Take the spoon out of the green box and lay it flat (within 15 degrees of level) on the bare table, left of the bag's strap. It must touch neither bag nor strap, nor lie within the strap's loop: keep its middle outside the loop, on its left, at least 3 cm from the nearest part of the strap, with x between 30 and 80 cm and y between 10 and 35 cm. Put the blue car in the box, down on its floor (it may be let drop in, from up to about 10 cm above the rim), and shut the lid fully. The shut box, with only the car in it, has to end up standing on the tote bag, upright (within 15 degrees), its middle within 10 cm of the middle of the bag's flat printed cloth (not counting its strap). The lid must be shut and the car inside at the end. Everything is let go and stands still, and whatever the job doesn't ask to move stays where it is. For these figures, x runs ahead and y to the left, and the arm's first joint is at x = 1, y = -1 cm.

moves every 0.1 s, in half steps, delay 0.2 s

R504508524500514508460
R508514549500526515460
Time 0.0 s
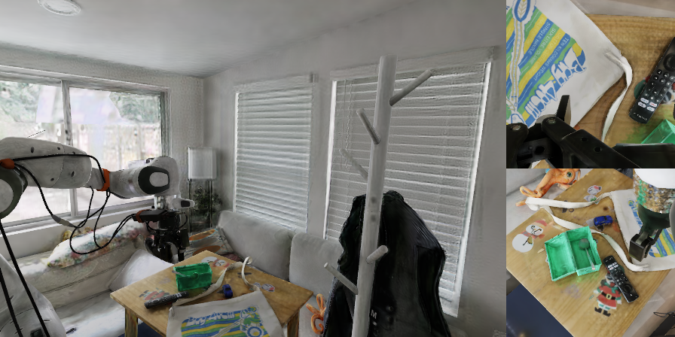C508 R435613468512597479419521554088e363535381

R514520573499538521460
R520522588496544526460
R524520593495546530460
R522518595495548530469
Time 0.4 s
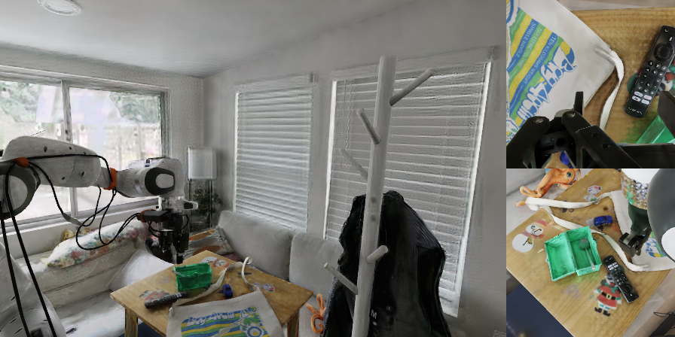C508 R435615473505598480424517563061e368534386

R522516595495548530478
R520514596495548530487
R513506569495534522500
R514502564495530522500
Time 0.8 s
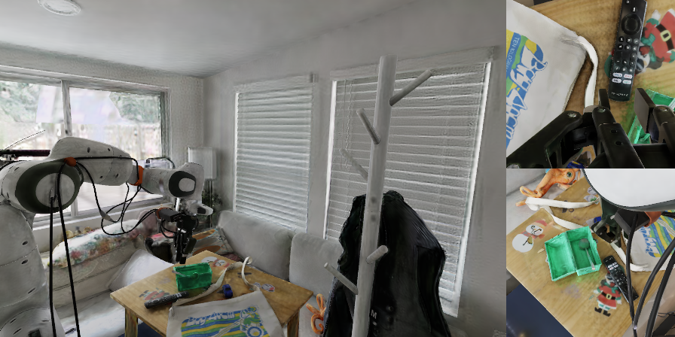C508 R437620486487597480438508578026e381534399

R510500557497530519500
R508498556497530519500
R508496541498522515500
R509496535497520513500
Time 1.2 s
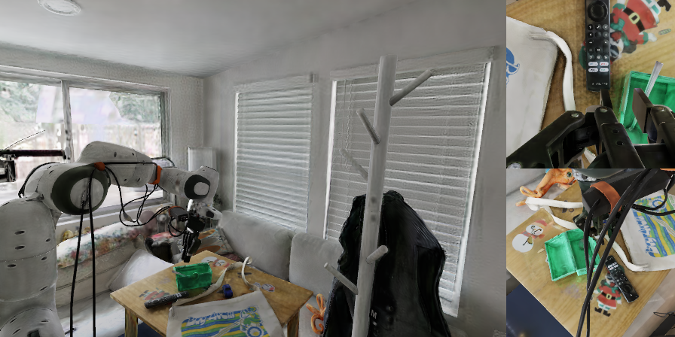C508 R439623495475595482450503587025e391537408

R506494532497518513500
R505492530497518511500
R505492528497516511500
R504494526497516511500
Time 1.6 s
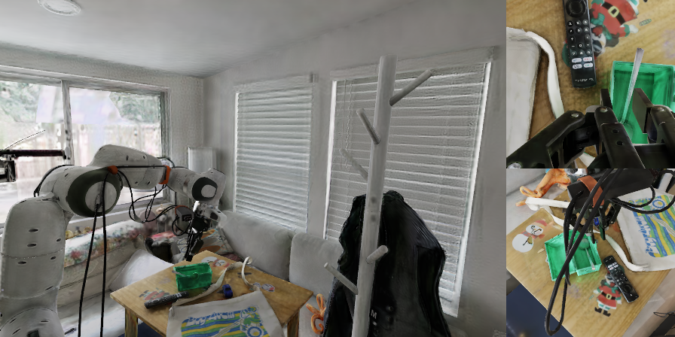C508 R440624500469594484458501591025e396539412

R504494524497514511500
R506494523499514511500
R505494519498512509500
R503492514498510509500
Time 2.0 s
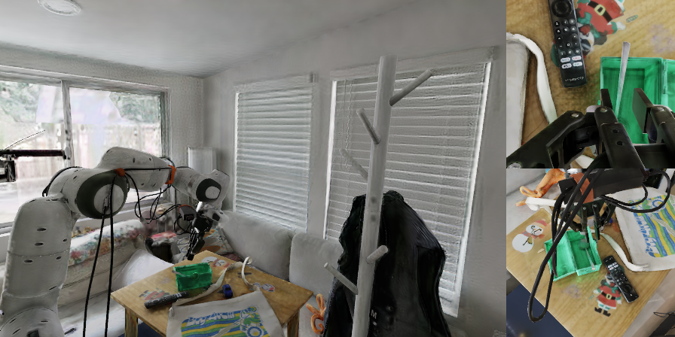C508 R440625503465593486463500593025e399540415

R502490508498508507500
R501488504497506505500
R500488502497504505500
R499488502497504505500
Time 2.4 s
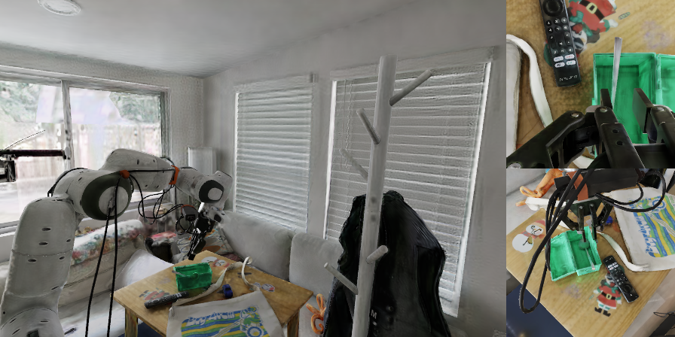C508 R441625505463592487466500594025e400541416

R500490502
R500496502
hold
hold
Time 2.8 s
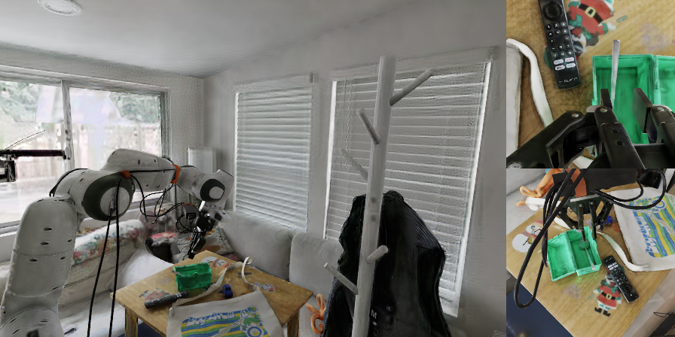C508 R441624505462591487467500594025e401542417

hold
hold
hold
hold
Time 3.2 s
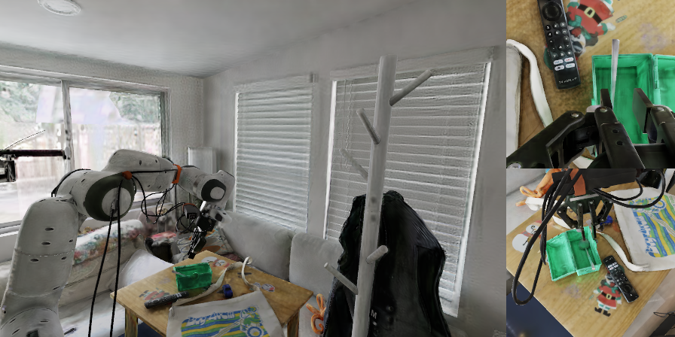C508 R441624505461591486468500595025e402542417

R491528504
R484556510
R480570511
R477582506
R475578500
R476566494
R477554491
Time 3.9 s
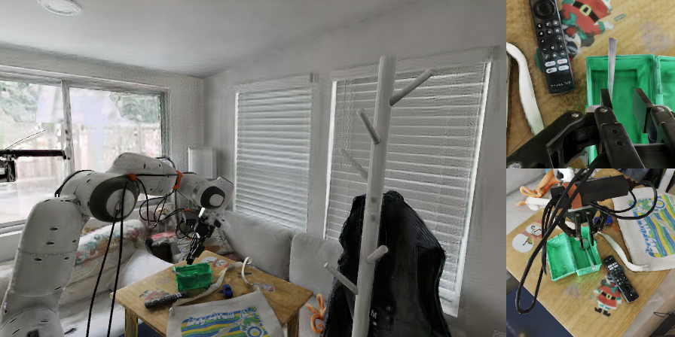C508 R439632507460590485467501595025e403543419

R484538494505500495500
R486532493505500495500
R488528493505500495500
R487526491505500495500
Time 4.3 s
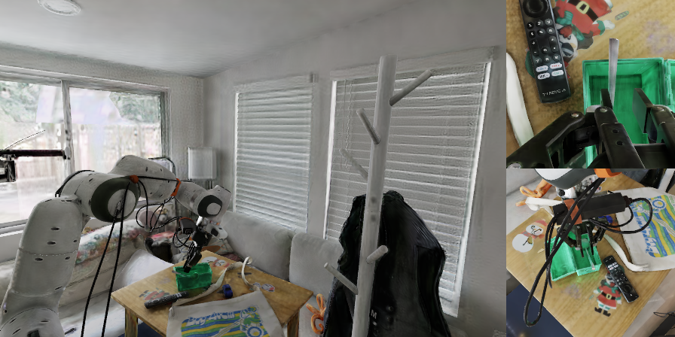C508 R436639506459590485468501595025e403543420

R487526491505500495500
R487524489503500495500
R487524489503500495500
R487522491505500495500
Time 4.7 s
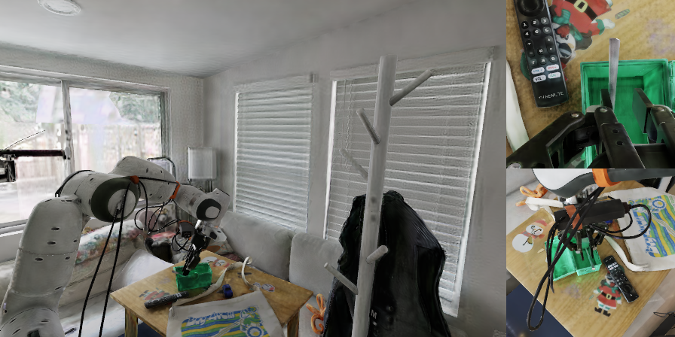C508 R435642506459590485468501595025e403543420

R490518492505500495500
R492512492505498495500
R494508491505498495500
R494506493505498495500
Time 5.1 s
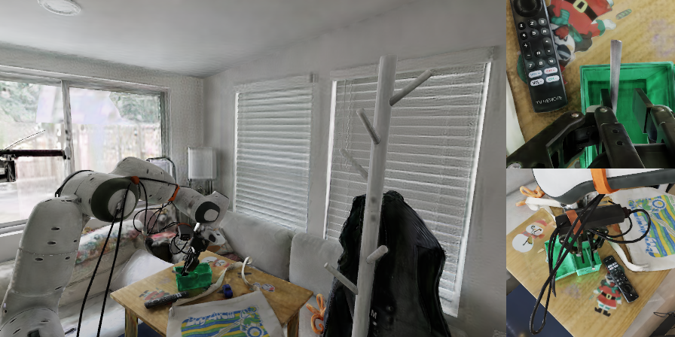C508 R434645506459590485468501595025e403543420

R494506493505498495500
R494506493505498495500
R494504491503498495500
R496500491
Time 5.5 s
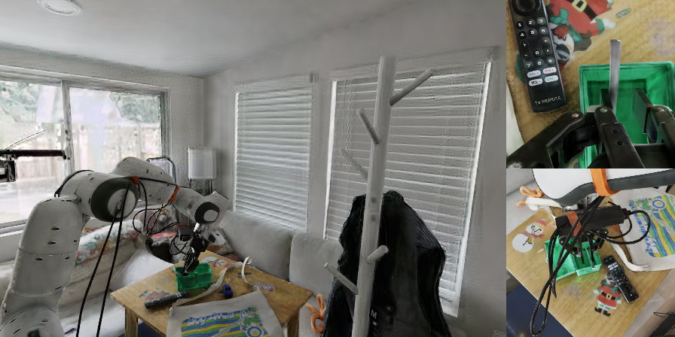C508 R434645506459590486468501595025e402543419

R498498492
R501498496
R503500497
R504502499
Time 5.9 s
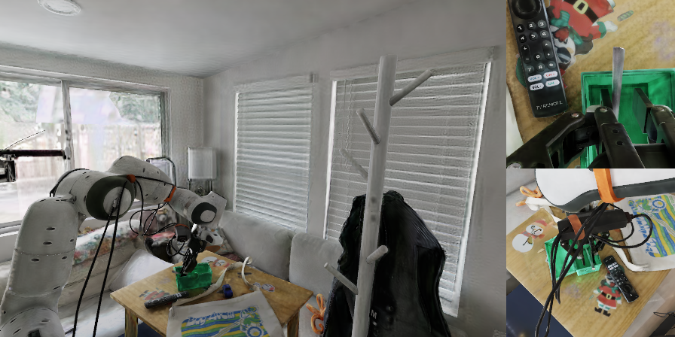C508 R433645505461591487468500595025e400542418

R504502501
R504502501
R504502501
R504502501
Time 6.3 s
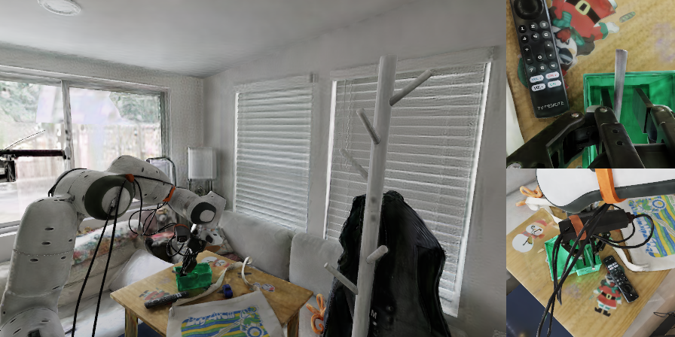C508 R433645505461591487468500595025e400542418

R503502503
hold
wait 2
R501502504500500500475
R501502504500500500475
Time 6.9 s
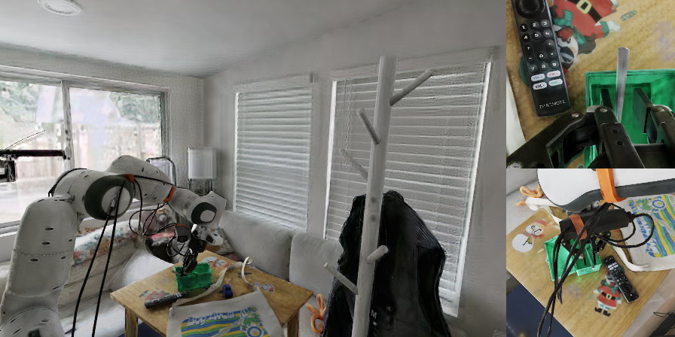C508 R433645504461591487468500595025e400542418

R501502504500500500478
R501500504500500500487
R501500504500500500493
R501500504500500500493
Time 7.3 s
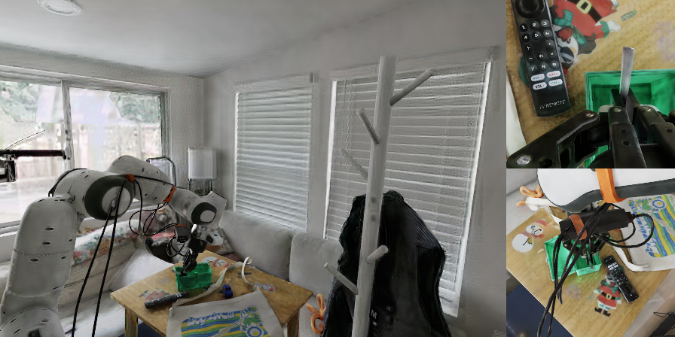C508 R433645504461591487468500595007e400542418

R501500504500500500493
hold
hold
hold
hold
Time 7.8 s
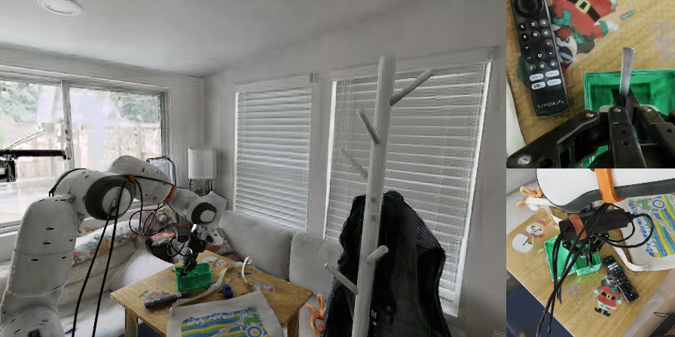C508 R433645505461591487467500595007e400542418

R490462502
R480422503500502498493
R469378502502504491493
R461346493502506485493
R435372479502510477493
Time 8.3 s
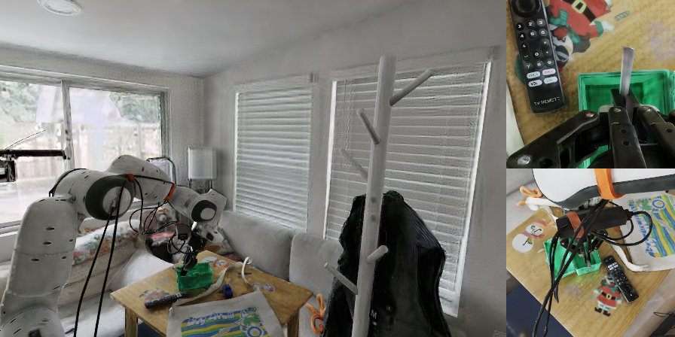C508 R433640507462592488467499594007e398541416

R414410464505512470493
R403454452504514468493
R400490441504514466493
R403510436505516462493
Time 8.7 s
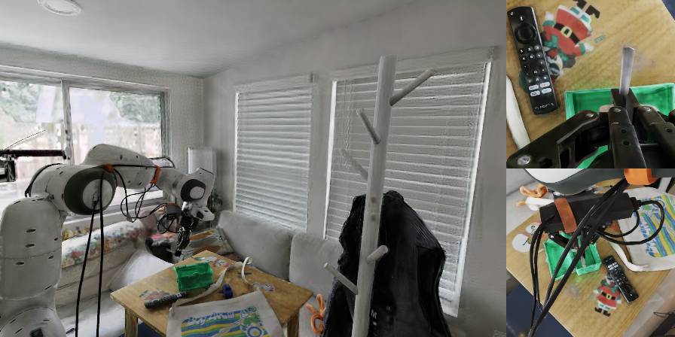C508 R426624509471595492469498595007e390537410

R407518435507516461493
R436516442505514470493
R442526443505514470493
R446536443506514467493
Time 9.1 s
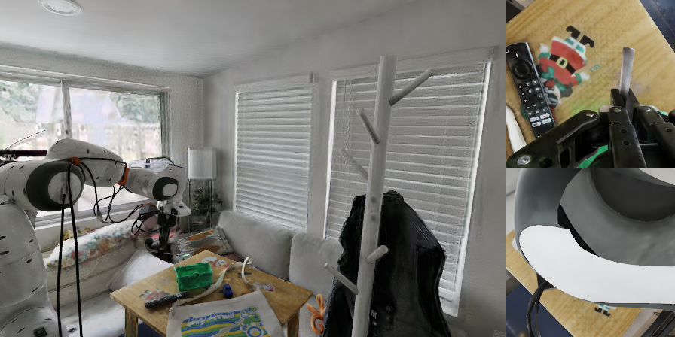C508 R409623505486599496474500596007e376534398

R437548446508514465493
R450538451505512472493
R463550454504510476493
R479564458505510478493
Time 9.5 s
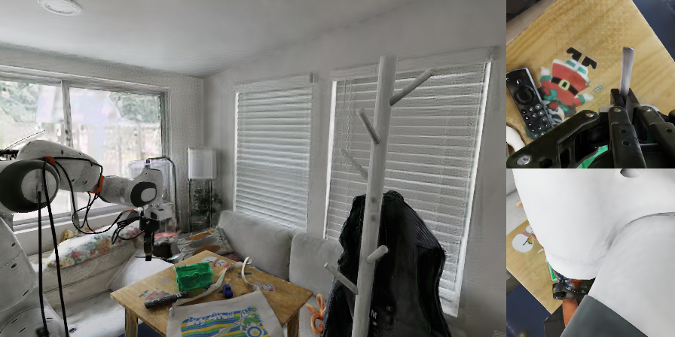C508 R400628502496600499477500597007e369534391

R484582461505510478493
R489570466504510483493
R492566467502508485493
R497556472503508487493
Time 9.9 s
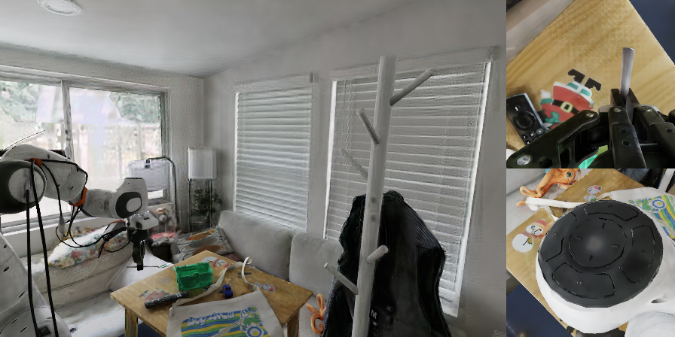C508 R394637499504600501479500598007e364534388

R500552475503508487493
R502550477501506489493
R503542481502506491493
R506536482500506494493
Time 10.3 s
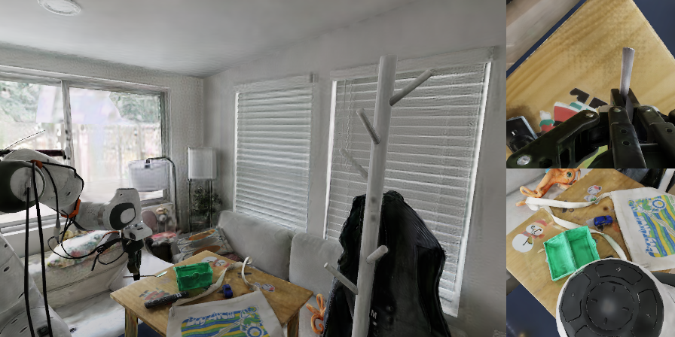C508 R392645498508600502481500598007e363535388

R509532485500506494493
R511530485500506494493
R511530487500506494493
R511530487499504494493
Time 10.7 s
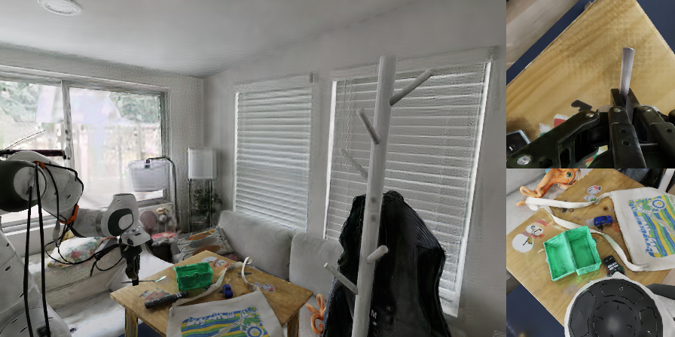C508 R391649497509600503481499598007e363535389

R511528487499504494493
R511524487499504494493
R513518486499506494493
R513512486500506494493
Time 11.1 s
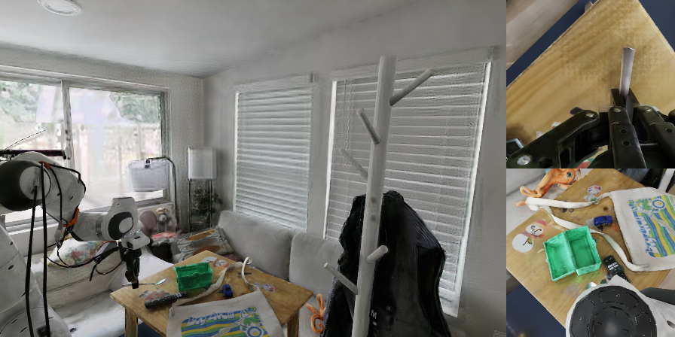C508 R391652497509600502481500598007e364534390

R513508486500506494493
R513508484500506494493
R513508484500504494493
R511506485
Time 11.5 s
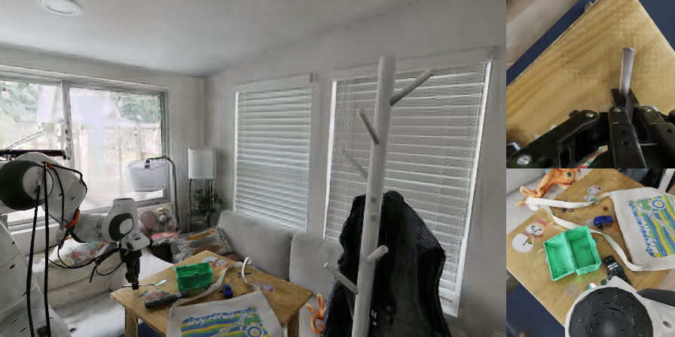C508 R391654497510600502481500598007e365534391

R510500489
R506496492
R503494495
R501494498
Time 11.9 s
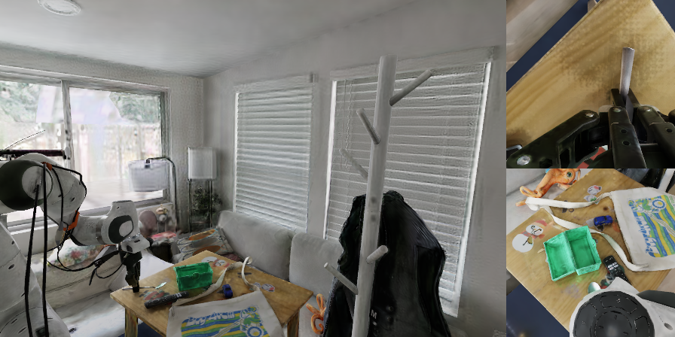C508 R392655496511599502483500599007e364534391

R500496498
hold
hold
hold
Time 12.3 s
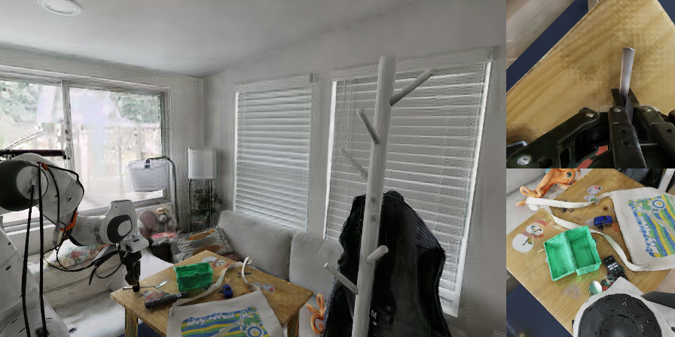C508 R393654495513599502483500599007e363535390

hold
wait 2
R498500500499500502540
R498500500499500502540
R498452500499500502540
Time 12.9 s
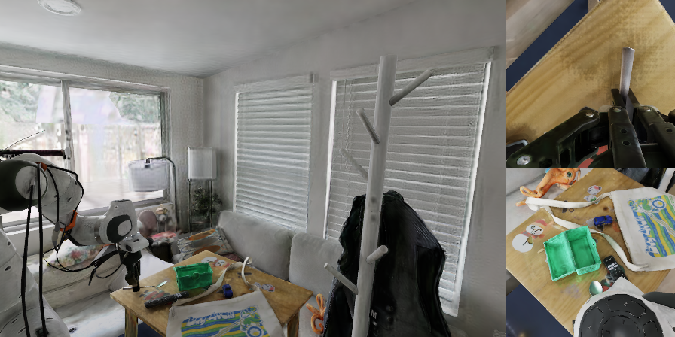C508 R393654495513599503483500599008e363535389

R498406500499500504540
R515370502498500507540
R528352503498498509540
R552392501499496511540
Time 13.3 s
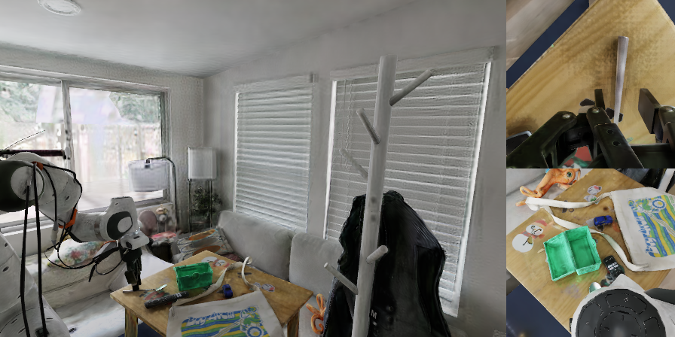C508 R394649495513599502484500599039e362535388

R570438501499496511535
R582478500497496511526
R564498500496496509517
R567504506494496510508
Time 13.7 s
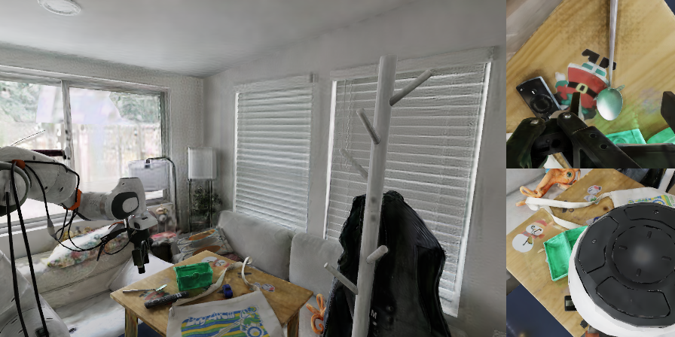C508 R402633496512599503485499599075e360535383

R575502510496494507500
R590502512496494507500
R573500512496494507500
R578502515496494507500
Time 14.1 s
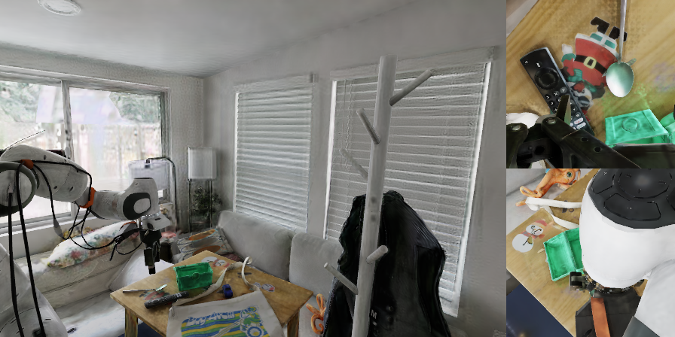C508 R414633494509600502485499599088e364535386

R583504516498494507500
R595504515497494505500
R578504513497494505500
R582504514497494505500
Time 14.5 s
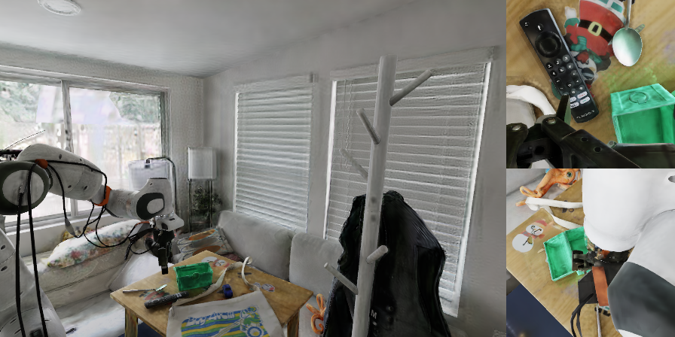C508 R424633495507600502485499599088e368534390

R587504517497494505500
R599504516497494505500
R580506515497494505500
R584508514498494507500
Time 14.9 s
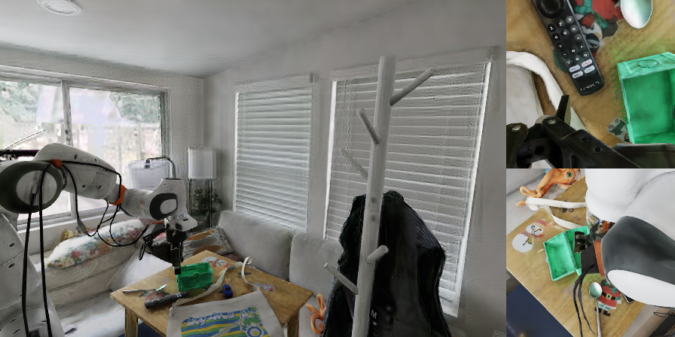C508 R435633495506600502485499599088e373534394

R586508515498494507500
R599506514496494507500
R581506510495496505500
R583508510495496505500
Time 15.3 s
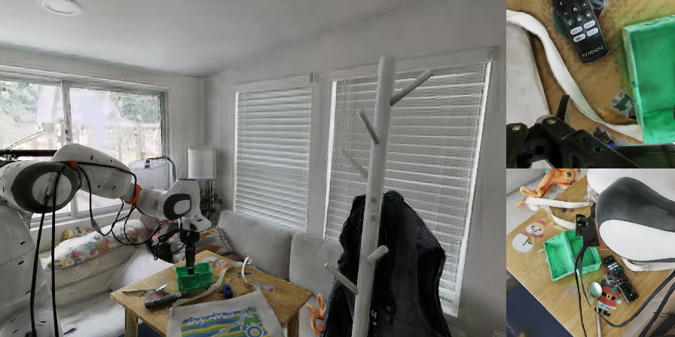C508 R448634496505600502485498599088e380534399

R587508509495494505500
R593508507496494507500
R580506506494494508500
R574508506494494508500
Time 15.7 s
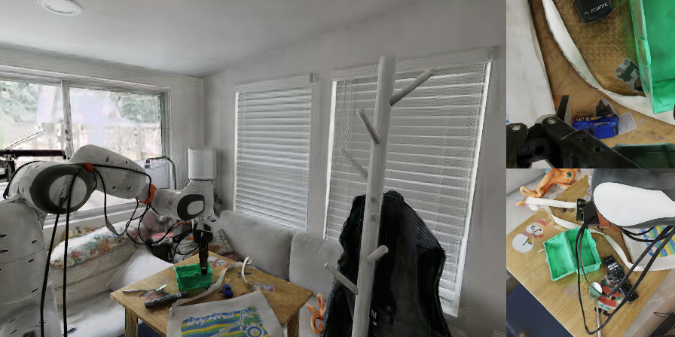C508 R458634497504600503485498599088e386535403

R564508508493494506500
R558508508495494505500
R551508506495496505500
R544508503495496505500
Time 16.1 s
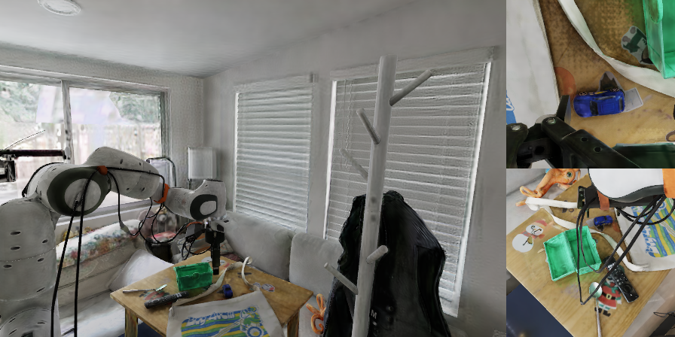C508 R468634497502600502485498599088e392536406

R539508500495496503500
R535506499495494503500
R531506500495494503500
R531506498495494505500
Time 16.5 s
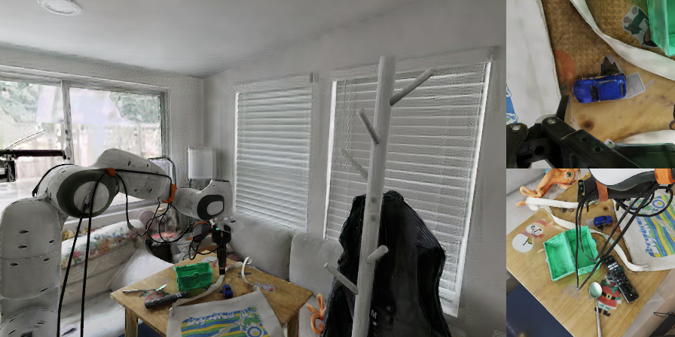C508 R474634498502600502485498599088e396538409

R531508498495494505500
R527508499495494503500
R520508499495496503500
R514508498495496503500
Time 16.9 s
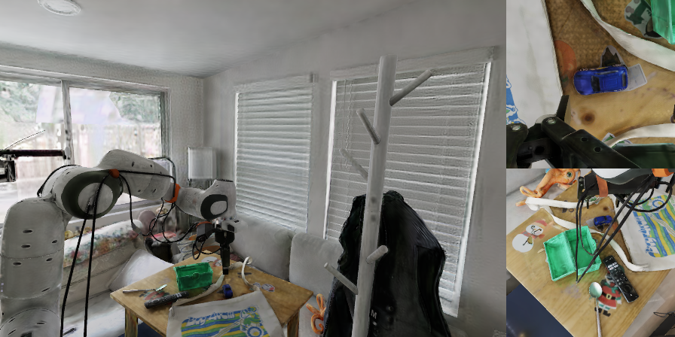C508 R476634498501600502485498599088e398538409

R512508497495496503500
R512508497495496503500
R512508497495496503500
R510506499497496503500
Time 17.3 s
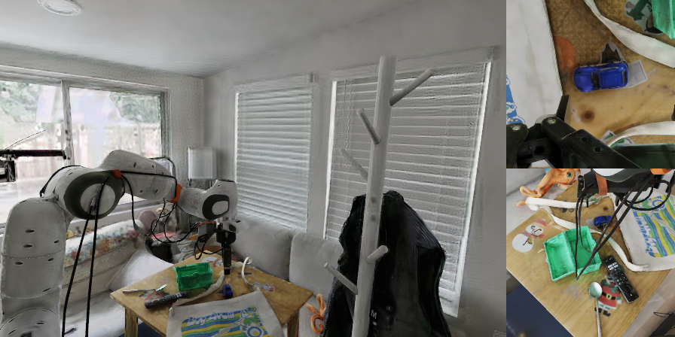C508 R477635498501600501485499599088e399539410

R508506500
R504502501
hold
hold
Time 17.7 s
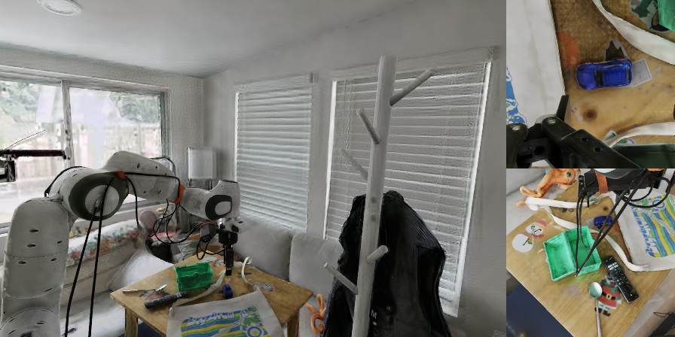C508 R478635498500600500483500599088e400539411

R496498499
R496498499
R496500499
R496500499
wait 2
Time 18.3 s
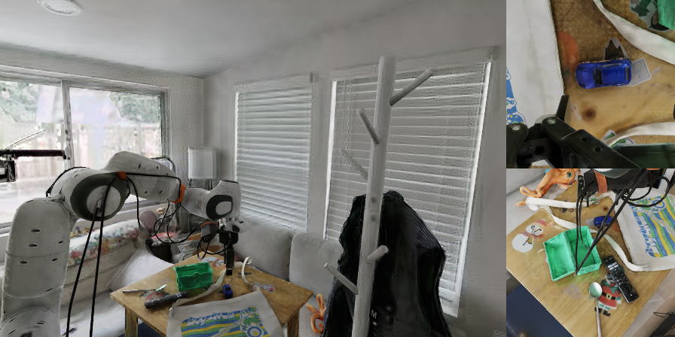C508 R479635498499600500483500598088e401540411

hold
R499500496
R500528492500492500500
R501556489500484500500
R501570489500482500500
R505578495501486498500
R506574500503492497500
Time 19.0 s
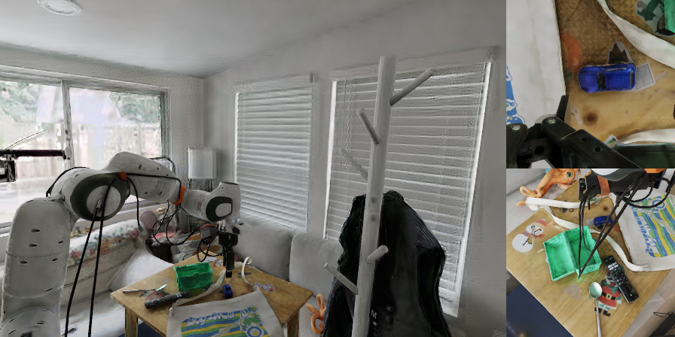C508 R478638497499600499479501598088e401540412

R507564504503496497500
R505552505
R505536505
R505530505
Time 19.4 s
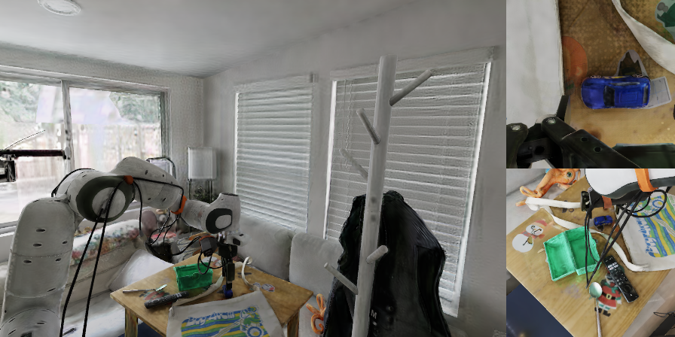C508 R478649496499600498475501597088e403541413

R506526507
R508528506
R508530506
R506530507
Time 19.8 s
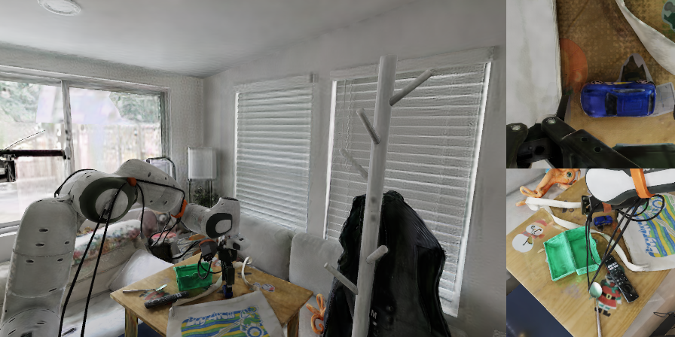C508 R478652496499600498475501597088e404542414

R505530505
R505524505
R505518505
R506512507
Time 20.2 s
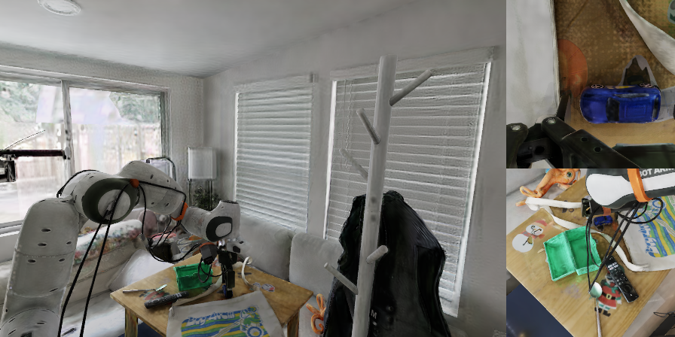C508 R478655496499600498474501597088e405542414

R506510507
R503508505
R502506501
hold
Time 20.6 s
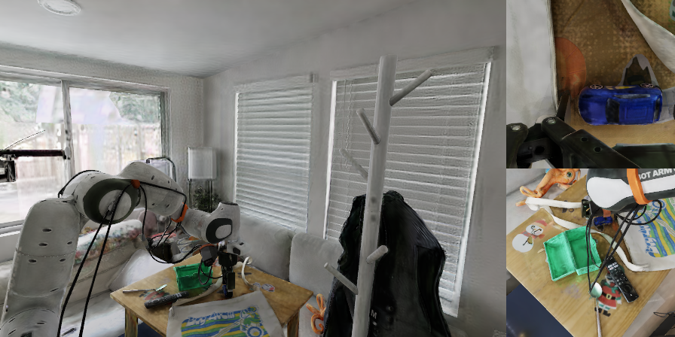C508 R478656496499600499474501597088e406542415

hold
hold
hold
R500500500500500500460
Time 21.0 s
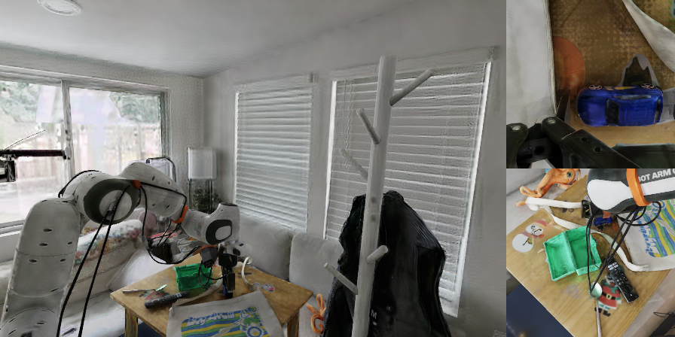C508 R479657497500600500474500597088e406542415

R500500500500500500460
R500500500500500500460
R500500500500500500460
R500500500500500500460
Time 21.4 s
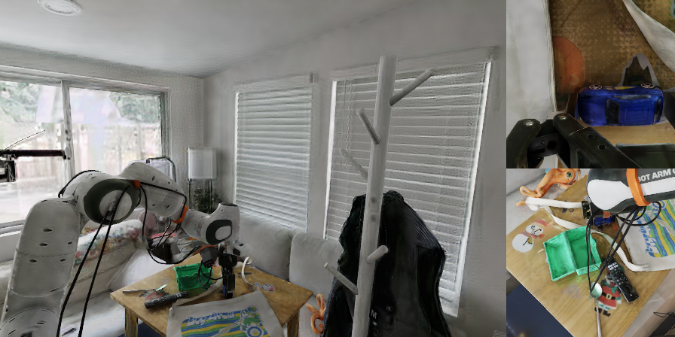C508 R479657497500600500474500597072e406542415

R500500500500500500460
R500500500500500500460
hold
hold
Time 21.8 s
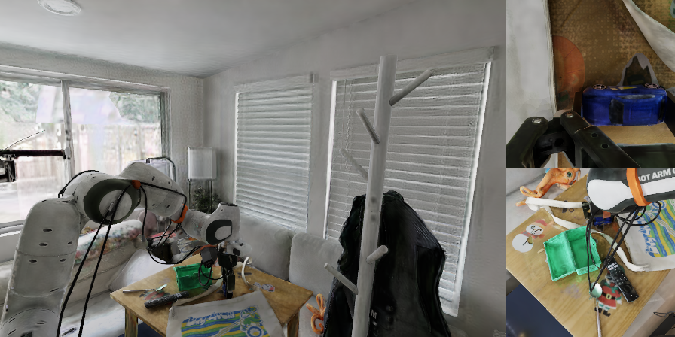C508 R479656497500600500474500597068e405542414

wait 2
R500454500500498500490
R500408500
R500386500500480500490
R495378497499466502490
R487398497499456502490
R482420501499450504490
R468446506500448506490
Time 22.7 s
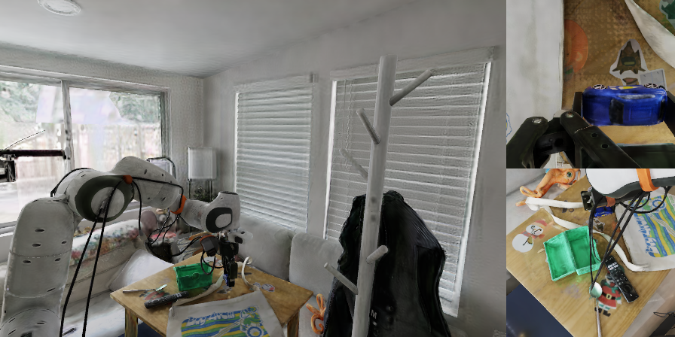C508 R480644497502600500464501593068e402540412

R457460511500448506490
R445472518500448506490
R435478521500448506490
R429482520500448506490
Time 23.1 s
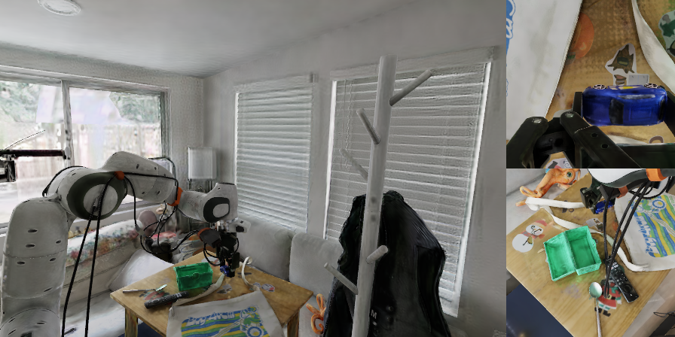C508 R478637498503600500441502581068e399539411

R426486517500448506490
R423488513500448506490
R421488514500448506490
R420486512500448506490
